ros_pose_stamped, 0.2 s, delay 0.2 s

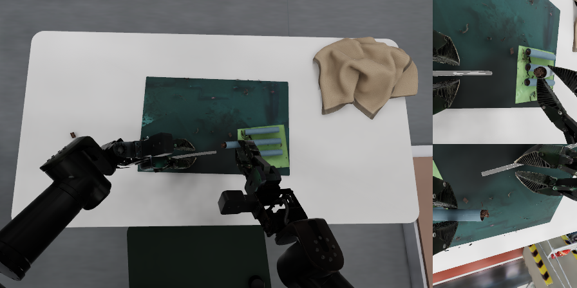R 428 -153 85, 78 21 -59, 63 -29 72, 17. L 427 -17 17, 3 -71 -71, -100 -4 0, 21. Camera 308 -34 850, 17 -7 -98, -10 -99 5
right_pose: {position: {x: 0.4282, y: -0.1532, z: 0.0850}, orientation: {x: 0.691, y: 0.566, z: 0.411, w: 0.185}}
right_gripper: {position: 0.0174}
left_pose: {position: {x: 0.4270, y: -0.0170, z: 0.0170}, orientation: {x: 0.666, y: -0.640, z: 0.276, w: 0.265}}
left_gripper: {position: 0.0212}

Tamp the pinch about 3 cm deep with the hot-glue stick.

right_gripper: {position: 0.0109}
left_pose: {position: {x: 0.4259, y: -0.0169, z: 0.0150}, orientation: {x: 0.666, y: -0.641, z: 0.275, w: 0.264}}
left_gripper: {position: 0.0190}
